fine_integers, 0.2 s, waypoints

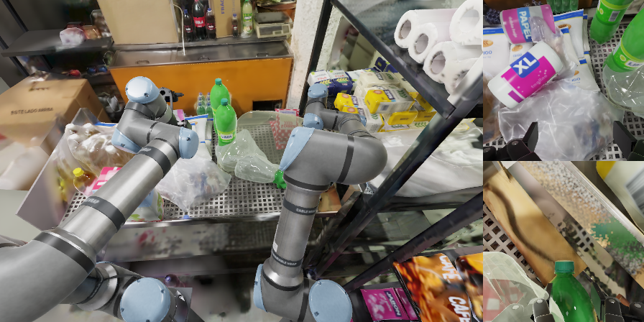R 742 -372 113, 14 -20 -97, -64 -77 7, 49. L 544 250 323, 42 0 -91, 0 -100 0, 87. Camera -120 -25 940, 65 2 -76, 1 -100 -2
74162,-37158,11250,28081,-9959,3023,4918,54368,25008,32275,-30631,-36,-6818,8726

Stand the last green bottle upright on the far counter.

75477,-37665,8909,28069,-9970,3104,4920,54367,24958,32197,-30641,-14,-6802,8760
